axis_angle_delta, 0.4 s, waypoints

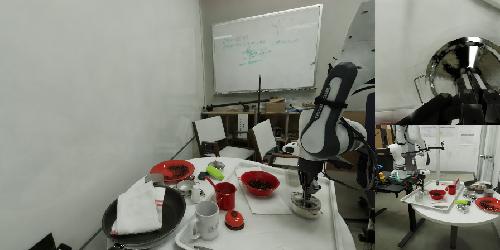R 377 -156 64, 0 1 -100, -43 90 0, 3. Camera 390 579 527, 56 -79 -24, -83 -56 -7

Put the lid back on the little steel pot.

position: -0.1 0.2 1.3; rotation: -0.35 0.38 -0.86 0.3; gripper: 1.9
